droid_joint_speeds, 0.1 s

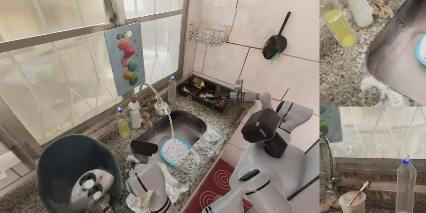R joints 2 111 -42 -122 -110 -77 150, 421 -327 195, 93 25 -27, 26 -97 -1, 64. L joints -25 -72 56 90 104 104 -133, 407 336 158, 51 -34 -79, -77 -59 -25, 48. Camera 84 559 819, 52 -57 -63, -74 -67 0

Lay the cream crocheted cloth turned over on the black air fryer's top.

[0.00, 0.00, 0.00, 0.00, 0.00, 0.00, 0.00, 0.00, -0.52, 0.24, 0.51, -0.50, 0.07, 0.25, 0.38, 0.26]
